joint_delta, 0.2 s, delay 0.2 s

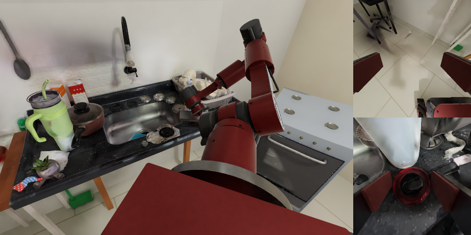R joints 56 12 -87 -121 40 79 126, 230 -799 20, 21 -66 -72, -95 -31 0, 59. L joints -66 -89 107 -128 18 56 -16, 470 417 -129, 76 -1 -65, 0 -100 2, 92. Torso joints 569. Base. Head -69 37. Camera 52 -54 606, 28 -75 -60, -93 -36 1

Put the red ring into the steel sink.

R510518497476519514517459 B500500500 E500499
